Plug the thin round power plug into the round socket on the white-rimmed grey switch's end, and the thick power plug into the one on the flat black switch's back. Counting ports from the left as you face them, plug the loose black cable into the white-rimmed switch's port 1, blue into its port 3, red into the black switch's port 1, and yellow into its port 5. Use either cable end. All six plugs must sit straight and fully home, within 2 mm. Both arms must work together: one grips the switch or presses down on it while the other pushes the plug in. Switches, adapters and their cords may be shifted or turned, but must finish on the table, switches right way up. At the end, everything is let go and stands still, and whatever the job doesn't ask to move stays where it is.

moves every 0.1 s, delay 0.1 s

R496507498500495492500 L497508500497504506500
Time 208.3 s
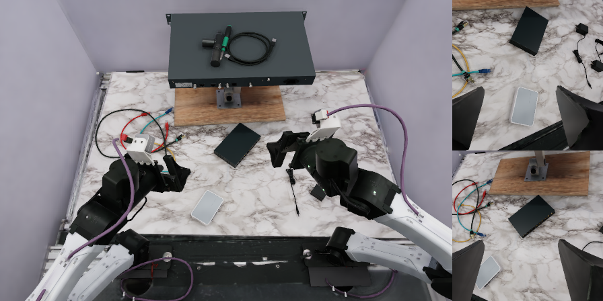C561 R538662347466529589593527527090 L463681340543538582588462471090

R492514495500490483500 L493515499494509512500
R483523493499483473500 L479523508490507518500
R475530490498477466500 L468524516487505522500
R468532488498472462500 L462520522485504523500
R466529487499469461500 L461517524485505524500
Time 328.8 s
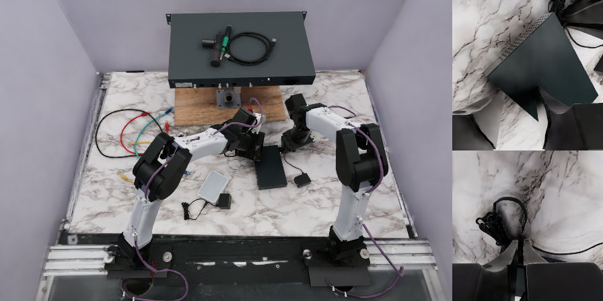C561 R556738382508599513537509408007 L528734376558576528577459452040

R494496497499490500494 L497507495498500502500
R494495497498487500494 L496507495498500502500
R494495498498484499494 L496507495498500502500
R494495499498486500494 L497507495498500502500
R495496500498488500494 L496507495498500502500
R497498500498494501494 L497507495498500502500
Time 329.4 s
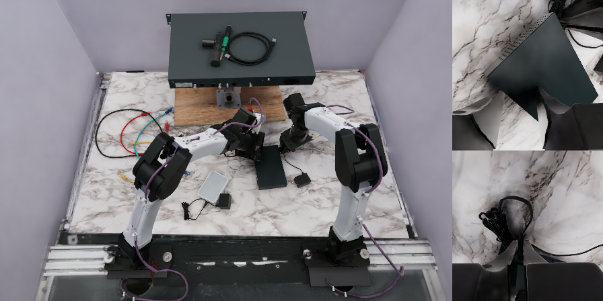C561 R555737383508598515547510412007 L528734376558576528577459452040

R497498500498499502494 L497507495498500502500
R497499500498504503494 L496507495498500502500
R497499499498508503494 L496507495498500502500
R497499498498510503494 L497507495498500502500
R497500498498510504494 L497507495498500502500
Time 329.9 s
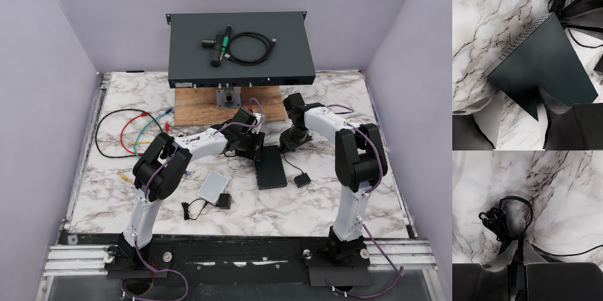C561 R555737382508599515544510411007 L528734376558576528577459452040

R497500498498508503494 L497507495498500502500
R497499499499505503494 L497507495498500502500
R497499500499504503494 L497507495498500502500
R497499500499502503494 L496507495498500502500
R497499500499502503494 L496507495498500502500
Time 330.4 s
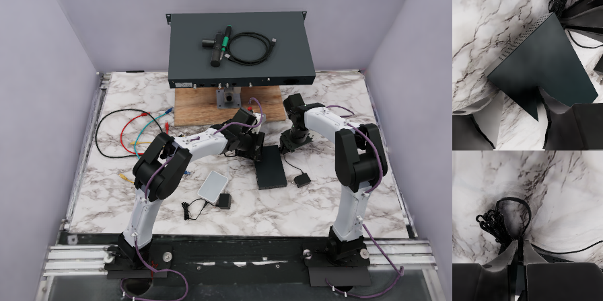C561 R555737382509599513539509408007 L528734376558576528577459452040

R497499500500501503494 L497507495498500502500
R497499500 L496507495498500502500
R497499500 L497507495498500502500
R497499500 L496507495498500502500
R497499500 L497507495498500502500
R497499500 L496507495498500502500
R497499500 L496507495498500502500
R497499500 L497507495498500502500
R497499499500509504494 L497507496
R497499498500517505494 L498506496
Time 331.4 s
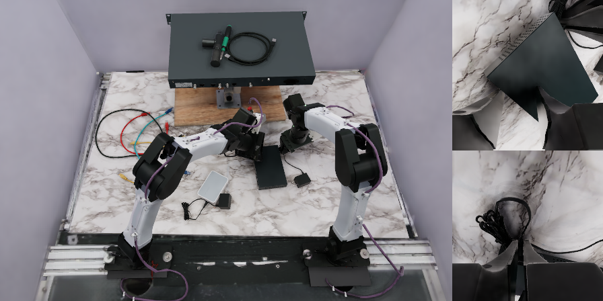C561 R555737382509599513537509408007 L528734376558576528577459452040

R497500496500521506494 L499506497499500501500
R497500494500521506494 L500505497
R496500495500516505494 L502504497499501500500
R497500495500511504494 L505503497500502499500
R497499497500505502494 L508502496500503498500
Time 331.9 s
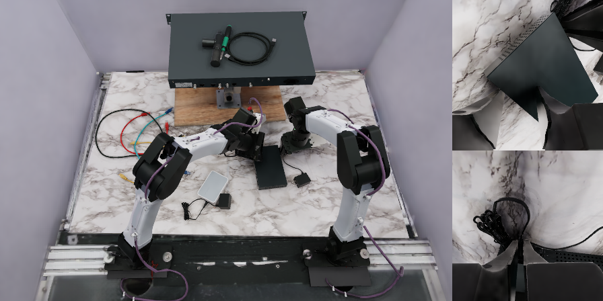C561 R555738380507599511515510402007 L528734376558576528577459452040

R495499497500502502494 L510502496500503498500
R493498498500500503494 L511501496501503497500
R491498498500499503494 L513501495501504497500
R489498498500498503494 L513501496501504497500
R488498498500498504494 L513501496501503497500
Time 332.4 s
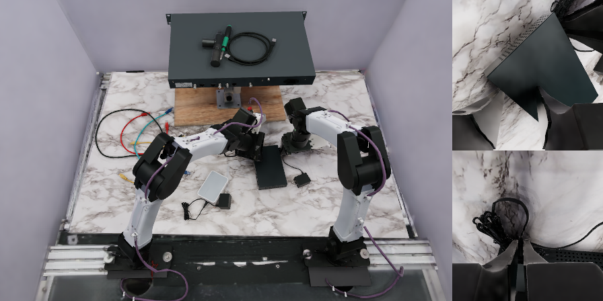C561 R555738380507599511511510401007 L528734376558576528577459452040

R488498498500497503494 L513501495501503497500
R488498498500497503494 L513501496501503497500
R488498498500497503494 L513501496501504497500
R488498498500497503494 L513501496501503497500
R488498498500496503494 L513501496501503497500
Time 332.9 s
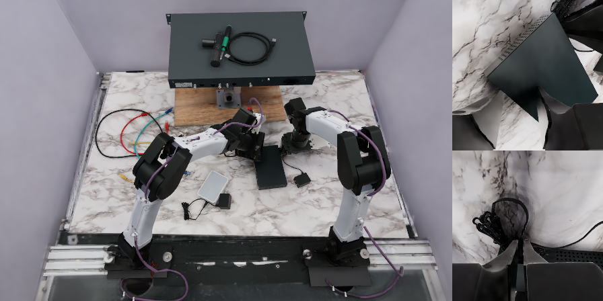C561 R555738380507599511510510401007 L528734376558576528577459452040

R488498498500496503494 L513501496501503497500
R488498498500496503494 L513501496501503497500
R488498498500496503494 L513501496501503497500
R488498498500496503494 L513501496501504497500
R488498498500496503494 L513501496501503497500
R488498498500496503494 L513501495501503497500
R488498498500496503494 L513501496501503497500
R488498498500496503494 L513501496501503497500
R488498498500496503494 L513501496501503497500
R488498498500496503494 L513501496501503497500
R491498499500496502494 L508503496500503499500
R493498499500496501494 L504505496499502500500
R494498499500496501494 L502505497
R494498500500497501494 L501505497499501501500
R492498499500496502494 L504504497500502500500
R490498499500496503494 L507503496500502499500
R488497499500496504494 L510502496500503498500
R485497499500495505494 L513501495501504497500
R484497499500495505494 L515501494501504496500
R482497499500495506494 L517501494501505496500
R483497499500495506494 L516501494501505496500
R483497499500495506494 L516501494501505496500
R483497499500495506494 L516501494501505496500
R483497499500495506494 L516500494501505496500
R483497499500495506494 L516501494501505496500
R483497499500495506494 L516501494501505496500
R483497499500495506494 L516501494501505496500
R483497499500495506494 L516500494501505496500
R483497499500495506494 L516501494501505496500
R483497499500495506494 L516500494501505496500
R483497499500495506494 L516501494501505496500
R483497499500495506494 L516501494501505496500
R483497499500495506494 L516500494501505496500
R483497499500495506494 L516501494501505496500
R483497499500495506494 L516501494501505496500
R495498499500497503494 L505500497500503498500
R507500500500499500494 L495500500500500500500
R509500500500500500518 L492500499
R511500500500500500518 L490500498
R511500500500500500516 L490499498
R516499501501500496500 L490498497
R515497507503500496500 L490498494498500502500
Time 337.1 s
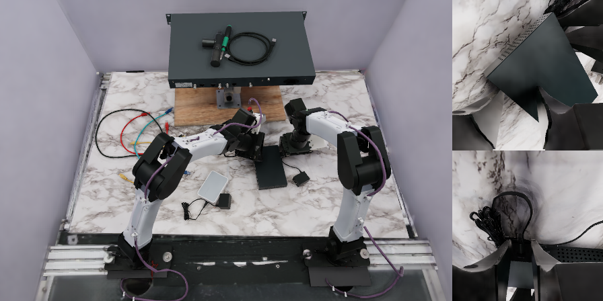C561 R553738380503599510510510401024 L528734376559576528577458451041

R514496513506501496500 L489499492497500503500
R513489511511500496500 L487488489497500504500
R512483509517500497500 L486478487497500504500
R513475506521501496500 L481468485497500506500
R514468506524501495500 L479458485499500507500
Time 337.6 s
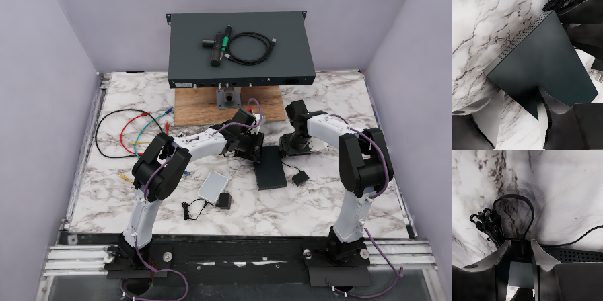C561 R552737379499598519510519402024 L526734374557579525578459452041

R515468504522498494500 L472460484500501510510
R516472499520495493500 L468462484502501512510
R516480496513485491500 L465463485504501513517
R515486495508476488500 L464464485505501514511
R513486495506463487506 L462467484505502515518
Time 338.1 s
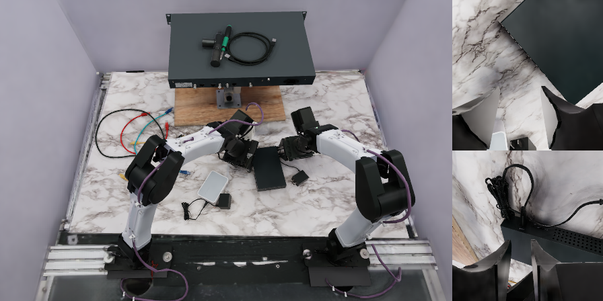C561 R550728375493593536518537409024 L513733365539591517584473453059

R513486493505453486506 L459473482504502516511
R512480493508445486505 L457478481503501516517
R512473494511441487500 L458479480503501515510
R511470496515441488500 L463478483503501513515
R511470494517441488500 L469477486504501510508
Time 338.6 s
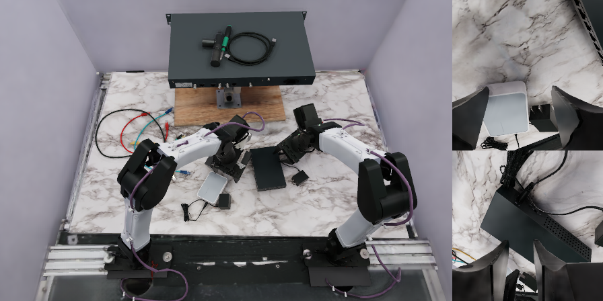C561 R547724371476592532568539439030 L498733356516598512586492450081

R510473493518446489500 L478477491504500507509
R510475494518450490500 L483479495505500504500
R511477496517459491500 L492477500506499500500
R511479498516466491500 L497477503507499498500
R512482501514475492500 L500476505507499496500
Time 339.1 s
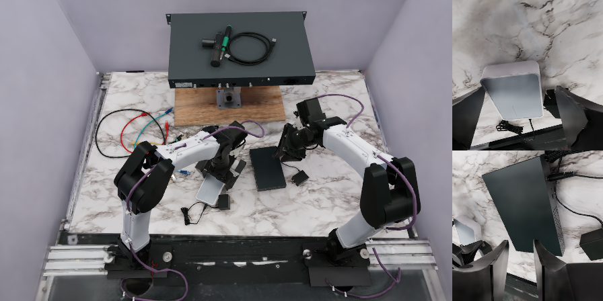C561 R544717366460587528589544491030 L491734352505599510586500449089

R513484504512482493500 L502475507507499495500
R513486506510489493500 L502475507507499494500
R514488508509493494500 L503475507507498494500
R514489509508496494500 L503477507507498495500
R514489510507498494500 L502482506505499496500
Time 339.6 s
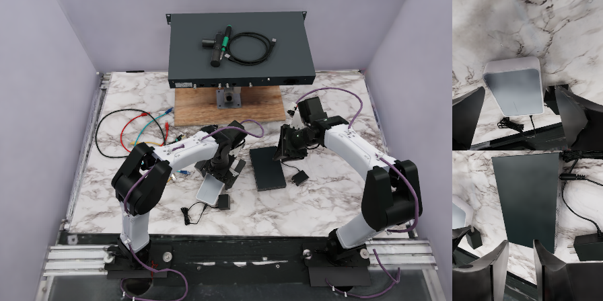C561 R544716364456586526590544507030 L492730352508599513586500448089

R514490510507499494500 L501491504503499498500
R515490510507500494500 L501498502
R514491510506501494500
R512494508505501495500
R509498505502502496500
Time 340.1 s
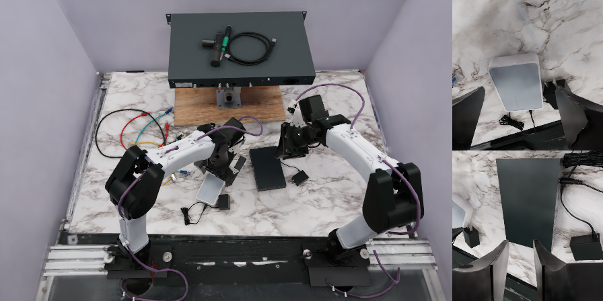C561 R545713366458586530591540512030 L492728353509598516586500448089

R507502502500502497500
R505503501
R502502501
hold
hold
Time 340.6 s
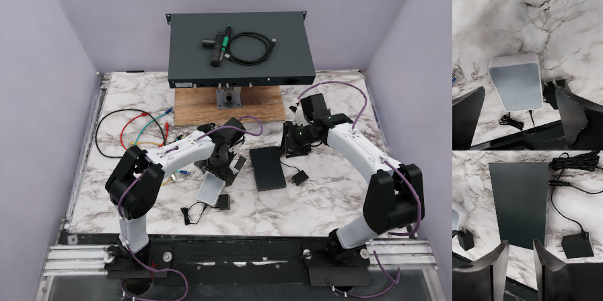C561 R547713367461587531592537511030 L492728353509598516586500449089

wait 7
L499504504502494498500
L498507506505489497500
L497512505505489497500
L494517502504491498500
L494517501503494498500
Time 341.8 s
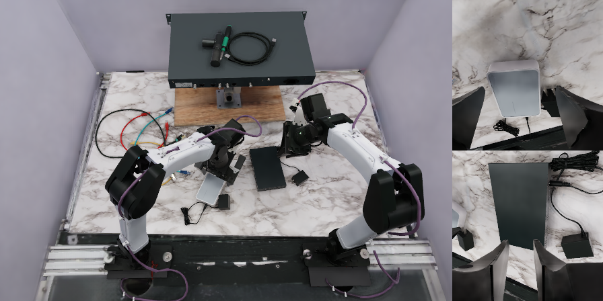C561 R547713367461587530592537510030 L492732354509598519590500456089

L496517503503496498500
L496517501501497499500
L494518500
L494516499
L493514498
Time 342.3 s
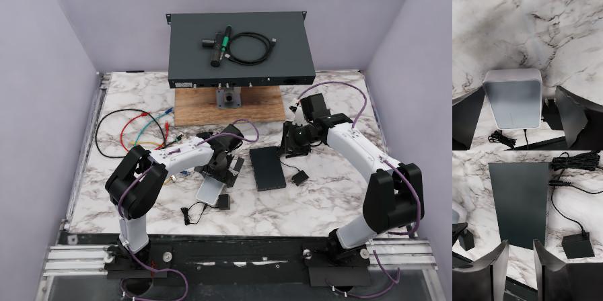C561 R547713367461587530592538510030 L492735354511597521591499458089

L493510498
L493508499
L493508498
L492508498
L493507498
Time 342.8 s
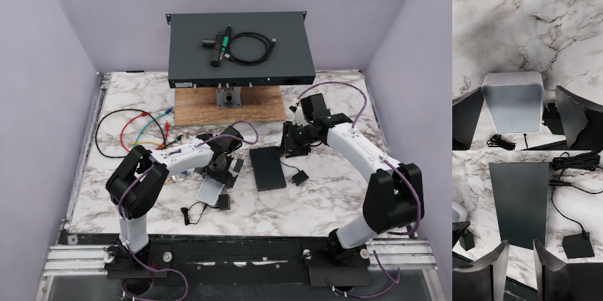C561 R547713367461587530592538510030 L491737353510597521591499458089

L495504499
L498502500
hold
hold
hold
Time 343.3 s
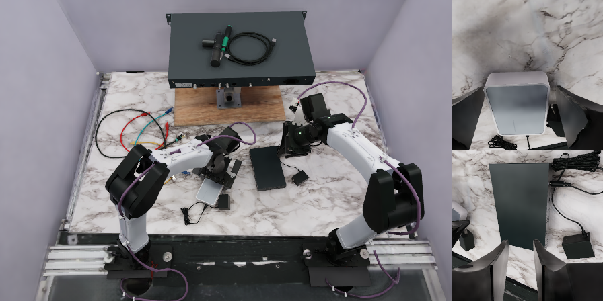C561 R547713367461587530592538510030 L490738353510597521591499459089

L500500500499500501470
L500500499499500501470
L500500499499500501477
L500499499500501500490
L500499500500500500490
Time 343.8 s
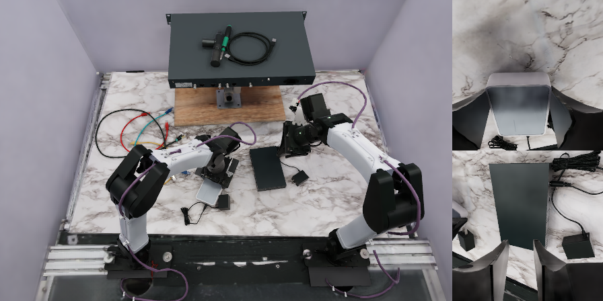C561 R547713367461587530592538510030 L490738353509597520591500459070

L500499500500500500490
L500494501499499501490
L499490502498497501490
L501489514499492501490
L504488526500487500490
L506490534501482499490
L506492535501478499490
L503493530501476499490
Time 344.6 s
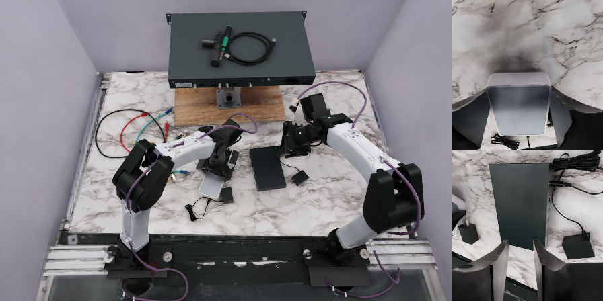C561 R547713367461587530592538510030 L491737362505598520596500473070

L502493527501475499490
L502493524502477499490
L502493522502480498490
L502494517503486498490
L502496512502491498490
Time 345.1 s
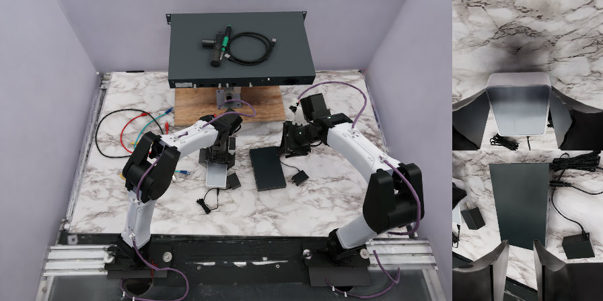C561 R547713367461587530592538510030 L491738370501598521600500497070

L502499507502495499490
L502501505502497500490
L502500505
L502500505
L502500505
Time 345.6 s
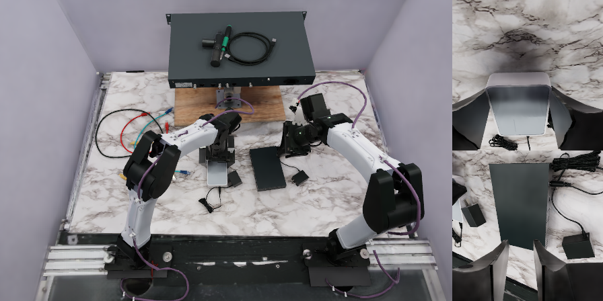C561 R547713367461587530592538510030 L491738370500598521600500501070

L502500505
L502500505
L502500505
L502500504
L501500503
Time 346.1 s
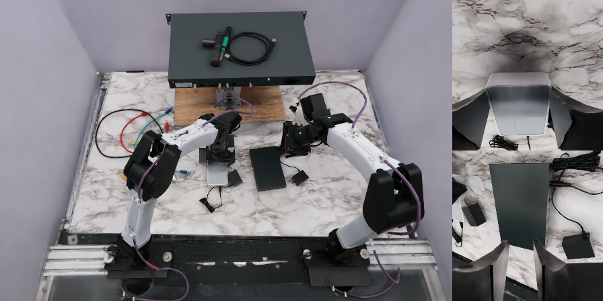C561 R547713367461587530592538510030 L491738371499598522600500502070

hold
hold
hold
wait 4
R501502494502488495500 L501497496500499499490
R502503489504477490500 L502495493501498499490
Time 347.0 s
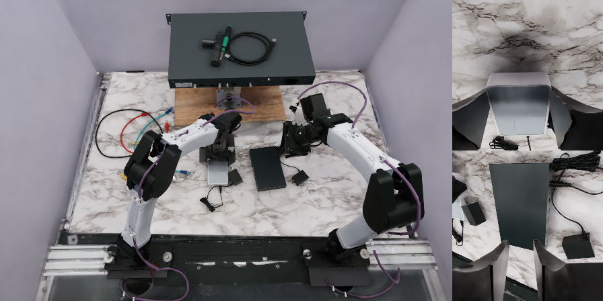C561 R547713367461587530592538511030 L491738371499597522600500502070

R498503482507463486500 L502495482
R495503477508454482500 L500495471501497499490
R491504471509446479495 L500496461
R491504469510442478495 L499496454498500500490
R493505468510439478486 L499497461497501500490
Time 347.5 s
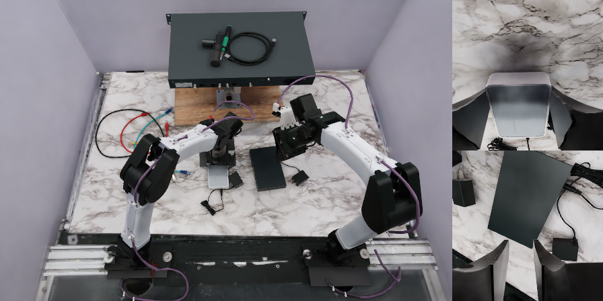C561 R543713361462590521579520558026 L492738365499596526600500504070

R494505468509438478489 L497498468496501500490
R496505468509437479490 L495501476495500500490
R497505468509437479500 L494504479495500501490
R499505467508436480500 L494504480495500501490
R500505466508435481500 L494504480494500501490
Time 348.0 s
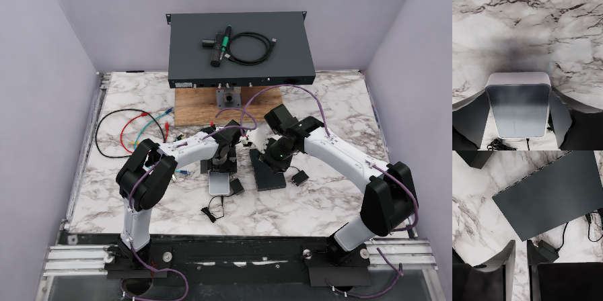C561 R536714351470595508521499598013 L492738362499596527600500504070

R502504466507435482500 L494504480494500501490
R504504465506434483500 L494504480494500501490
R507504464505434483500 L494504480494500501490
R509504462504435484500 L494504480494500501490
R509504464504439484500 L494504481494500501490
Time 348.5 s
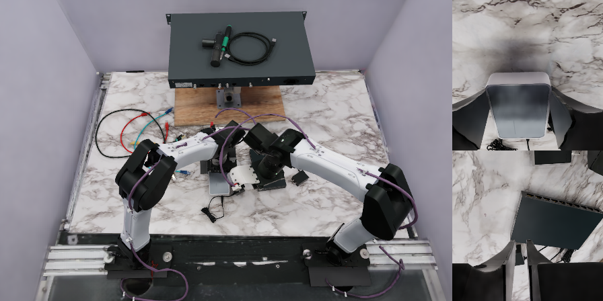C561 R531714340482598499446491584013 L492738362499596528600500504070

R508505466504443485500 L494504482493500501490
R501506472506452487500 L495504483493501501490
R494508477507459488500 L496504487494501501490
R483510481508466489500 L496504488494501501490
R475512484509470489500 L496503488494501501490
